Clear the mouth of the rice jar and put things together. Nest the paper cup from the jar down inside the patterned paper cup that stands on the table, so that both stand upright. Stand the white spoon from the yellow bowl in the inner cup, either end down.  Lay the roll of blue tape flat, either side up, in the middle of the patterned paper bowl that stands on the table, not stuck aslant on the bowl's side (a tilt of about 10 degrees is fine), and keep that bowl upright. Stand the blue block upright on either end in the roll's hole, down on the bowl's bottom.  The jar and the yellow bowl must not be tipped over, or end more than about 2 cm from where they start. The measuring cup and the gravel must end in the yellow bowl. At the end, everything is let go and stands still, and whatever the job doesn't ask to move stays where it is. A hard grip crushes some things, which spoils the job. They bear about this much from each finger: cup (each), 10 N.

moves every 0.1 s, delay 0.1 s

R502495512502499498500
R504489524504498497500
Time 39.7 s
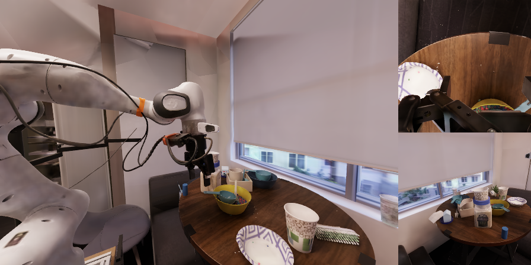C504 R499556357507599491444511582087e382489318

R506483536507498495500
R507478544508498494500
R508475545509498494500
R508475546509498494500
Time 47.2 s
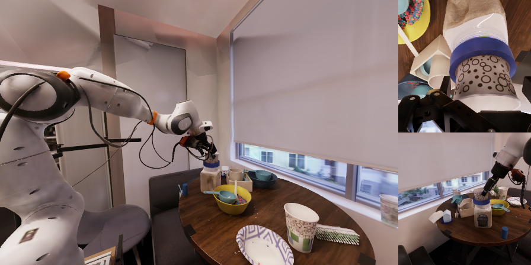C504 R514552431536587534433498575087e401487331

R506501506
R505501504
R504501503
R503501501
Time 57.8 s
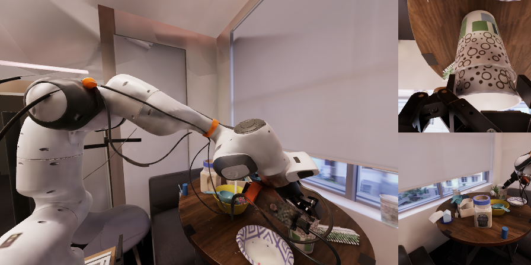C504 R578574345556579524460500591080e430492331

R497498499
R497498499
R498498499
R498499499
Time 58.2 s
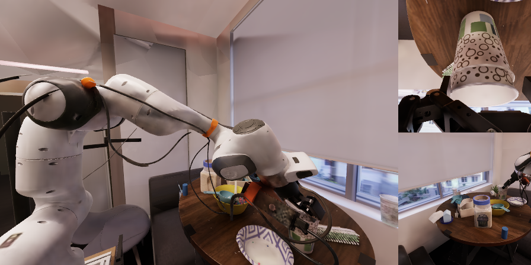C504 R577573345556579525460500592087e429492331

hold
hold
hold
hold
hold
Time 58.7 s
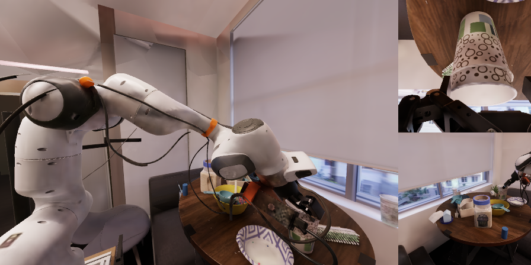C504 R577573345556579525460500591087e429492331

hold
hold
hold
R493492497
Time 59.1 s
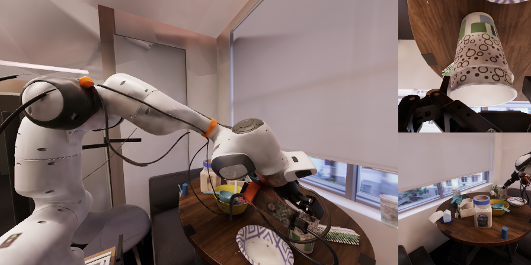C504 R577573345556579524459501591087e429491331

R485483493
R477468501501500501492
R471457511501499502492
R466463525501498504495
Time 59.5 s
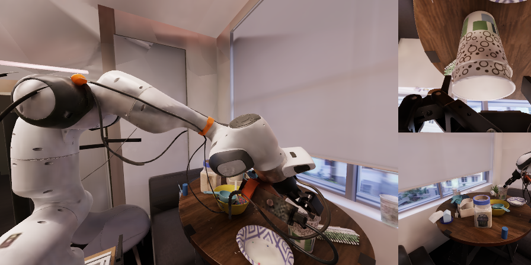C504 R575569344556579523459502591082e425490330

R464474536501497504500
R464488543500496505500
R472498535500497504500
R474500534500498504489
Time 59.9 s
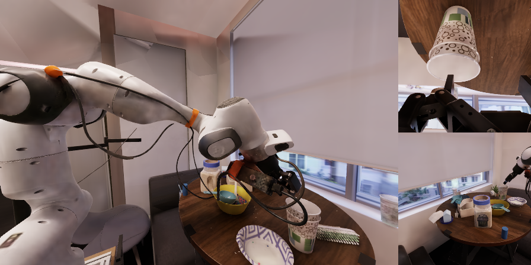C504 R566559353554581525456502590080e416488328

R474499533500498504489
R471497537499497505492
R475496531500498504500
R474495533500498504500
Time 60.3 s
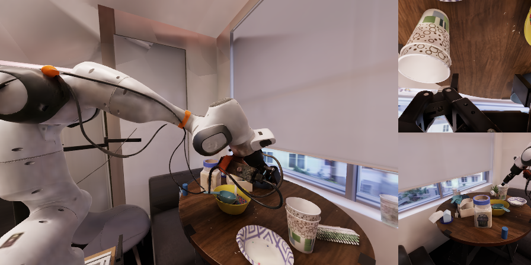C504 R559559363550583525453502588068e412487328

R473495533500498504500
R470495537499497504500
R475496531500498504500
R474496532500498504490
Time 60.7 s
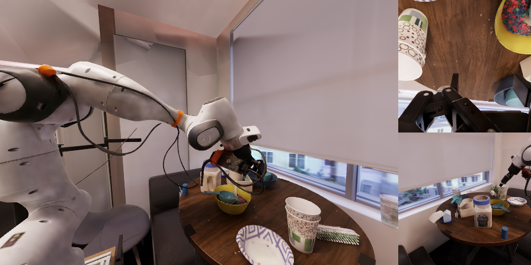C504 R553558373548584525450503586068e409487328

R474496533500498504490
R471496537499497505492
R476496531499498504500
R475495532499498504500
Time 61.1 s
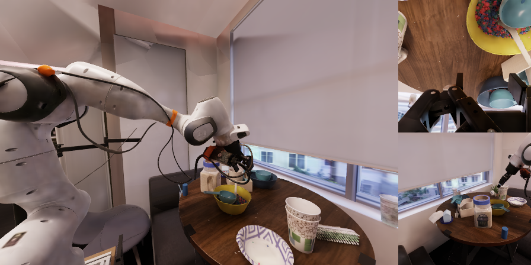C504 R546556383545586526446502584058e406487328

R475495533499498504500
R473495537499497505500
R478495531500498504500
R478494532500498504490
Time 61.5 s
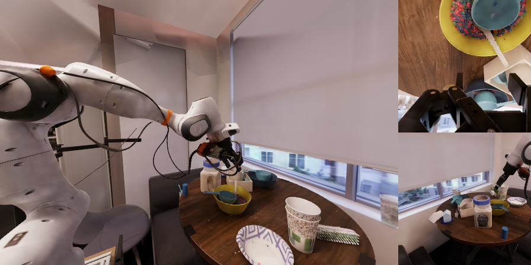C504 R539555393542587526443502582058e404487329

R477493533499498504490
R475492538499498505492
R480492532499498504500
R480491534499498504500
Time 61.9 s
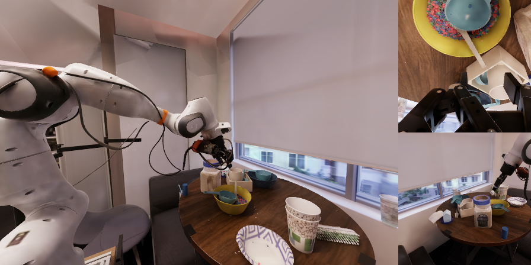C504 R531555403539588526441502581048e402487329

R480491535499498504500
R477491539499498505500
R482492533499498504500
R482493535499498504494
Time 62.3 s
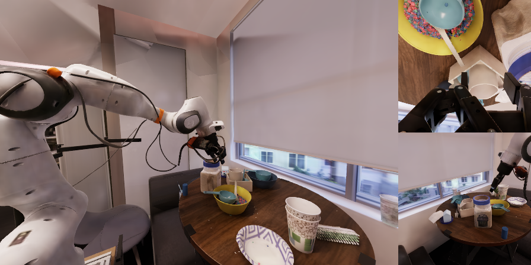C504 R524553412536590526438502579048e401487330

R482494537499498504494
R480494540499498505500
R478495545499498505500
R478495547498498505500
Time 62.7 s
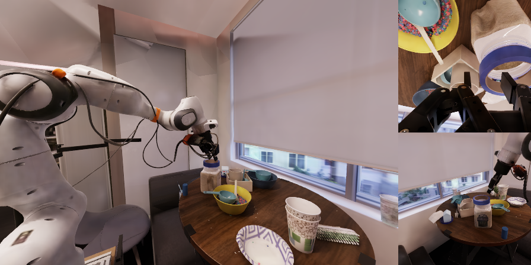C504 R517551421533591526436502577042e401487331

R483496541499498505500
R484500542499498504500
R487503539499499504500
R490504534499499504500
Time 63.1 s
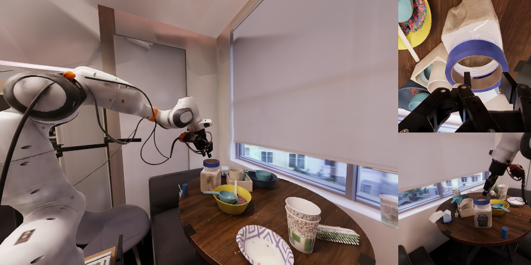C504 R510551432531592525433502575042e403487334

R496510528499500504500
R502513522500500503500
R506515518
R506512515
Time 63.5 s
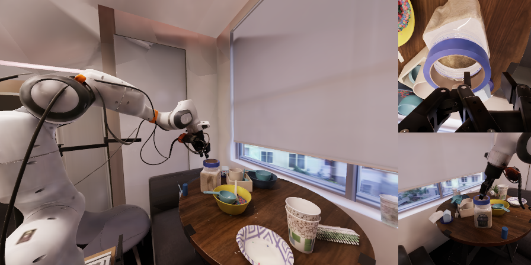C504 R508554438529593524432502574042e405487336

R507510515
R506508515
R506508515
R506508514
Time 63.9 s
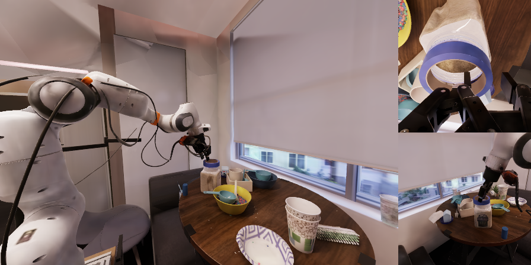C504 R509557439528593524432502574042e408487337

R506509514
R506509513
R505507512
R504505512
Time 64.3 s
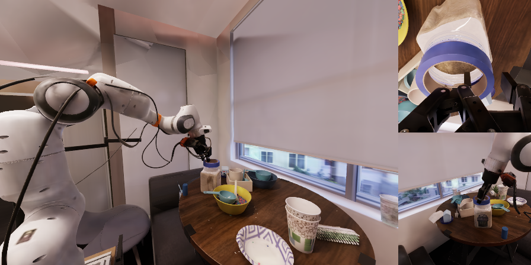C504 R510560440528593524432502574042e409488338

R503502511
R502501510
R502500510
R502500510
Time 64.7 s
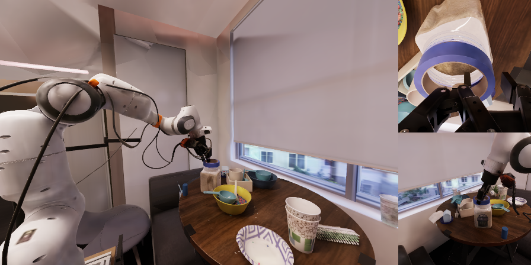C504 R510561441528593524432501574042e410488339

R502500509
R503500507
R503499504
R503499501
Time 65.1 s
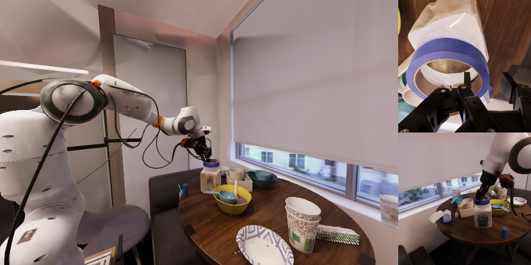C504 R510561443528593525433500574042e411488339

R502499499
hold
hold
R498500499
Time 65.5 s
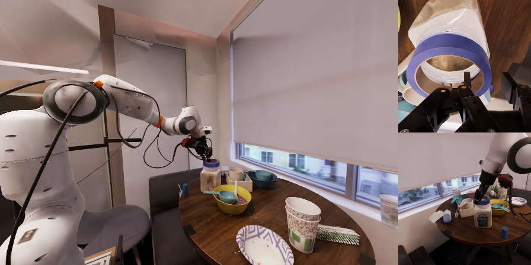C504 R511561443528593525433500574042e412488340

R498500499
R498500499
R499500498
R499500498
R499500498
R499500498
R499500498
R499500498
R499500498
R499500498
R499500498
R499500498
R499500498499500500460
R499500498499500500460
R499500499500500500461
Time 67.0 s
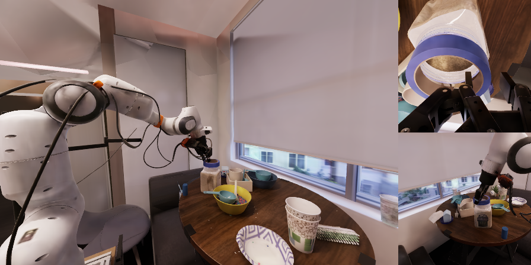C504 R511561443528593525433500574034e411488340

R499500499500500500471
R499500500500500500480
R500500500500500500487
R500500500500500500488
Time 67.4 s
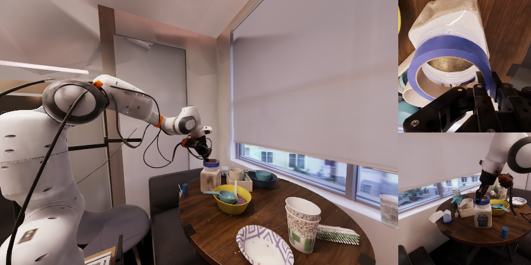C504 R511561443528593525433500574012e411488339

R500500500500500500488
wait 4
R500488497
R501475495
R506475481
R511479469
R514487462
R514496458
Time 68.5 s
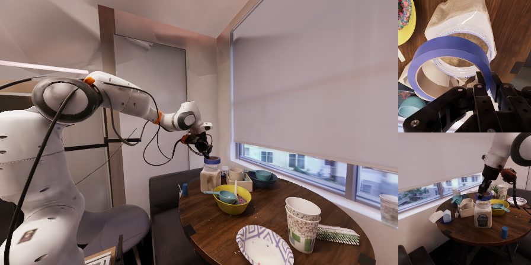C504 R512555437529593523434502575012e409488337

R512502456
R510504456
R509504456
R509503456503499501490
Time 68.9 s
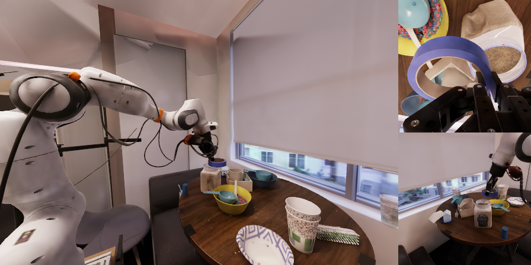C504 R517555423529593522434502575012e406487333

R510503457503499501490
R511503457503499500490
R511504457503499500490
R511505458503499500490
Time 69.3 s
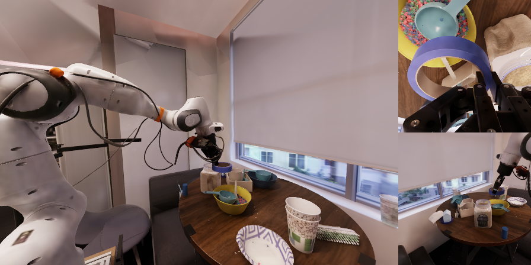C504 R521556409528593522434502575012e402487330

R512507458503499500490
R513508459503499500490
R513509460503499499490
R514511461504499499490
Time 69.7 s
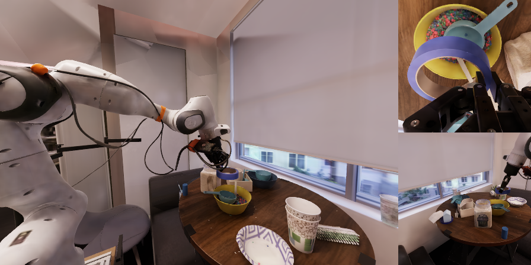C504 R525558395527594522434502575012e400487327

R515513461504499499490
R515514462504499499490
R516517462503499498490
R516518463503499498490
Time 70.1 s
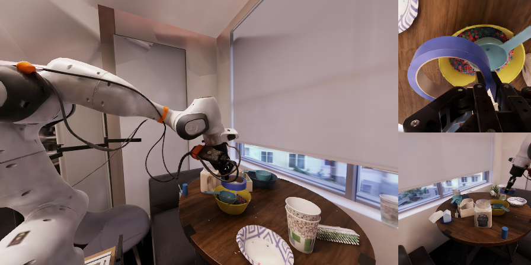C504 R528563381526594522433501574012e400487325

R516519464503500498490
R516520464504500498490
R517521464503500498490
R518522464503500498490
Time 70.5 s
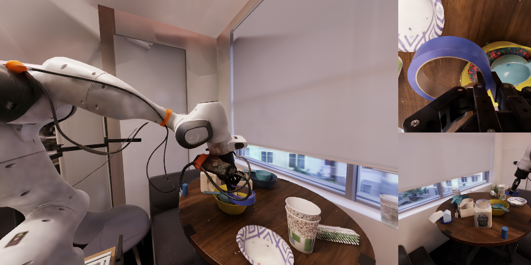C504 R531568368526594523433500574012e400487323

R519522465503500498490
R520521469503500498490
R519519473502500498490
R518516479502500498490
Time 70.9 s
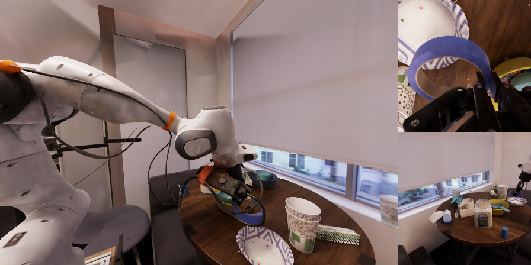C504 R534575357526594523433500574012e402487322

R516512485502500497490
R515509489502500497490
R514508490502500497490
R513507491
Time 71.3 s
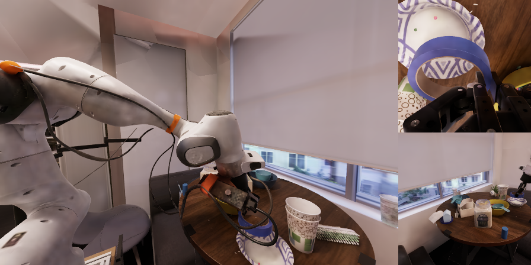C504 R536578351526594524433500574012e404487322

R513506492
R513506492
R513506492
R513506492
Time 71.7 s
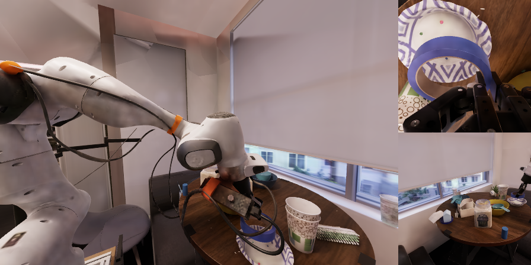C504 R536580349526594524432500574012e405487322

R512505494
R511503497
R511502499
R510501500
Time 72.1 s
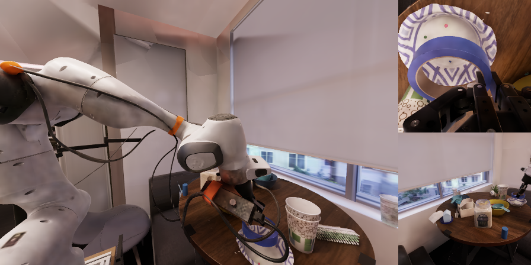C504 R537581347526594524432500574012e406487322

R510501500
R510501500
R509502500
R507502499
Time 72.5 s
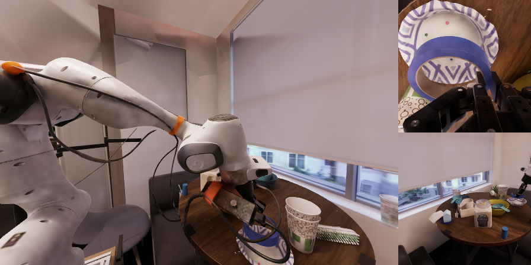C504 R538581347527593525433500574012e406487323

R504501500
R503499500
R502498500
R501497501
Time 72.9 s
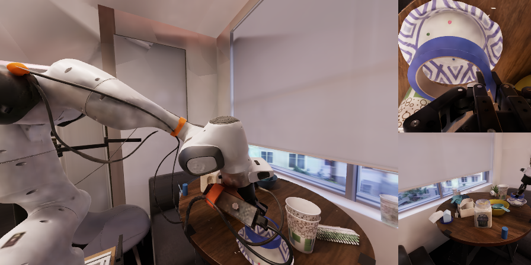C504 R539582347528593525433500574012e407487323

R501498501
hold
hold
hold
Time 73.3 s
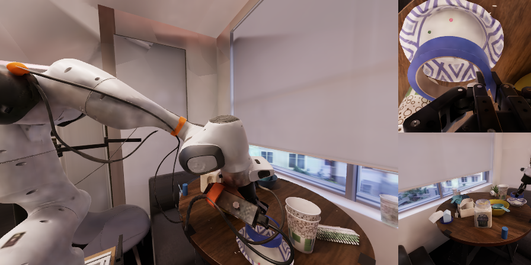C504 R540581347528593525433500574012e408487323

hold
R499510499
R500519497
R500518497
R500522496
R499522496
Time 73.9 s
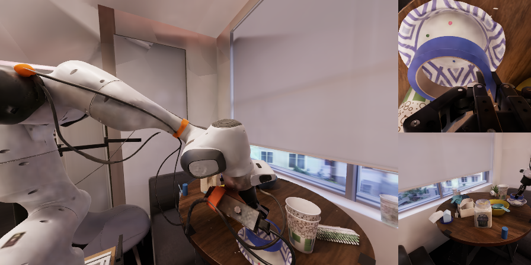C504 R540584347527593525433499574012e409487324

R498522496
R498518496
R497515497
R497512498
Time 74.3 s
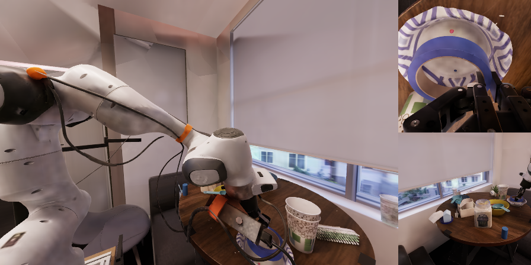C504 R540590346527593525433499574012e412488325

R497511499
R497512499
R497512499
R497512499
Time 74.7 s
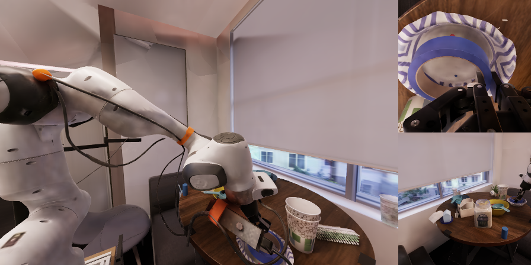C504 R541593346527593525433499574012e414488325

R497509500
R497506500
R496503500
R496502500
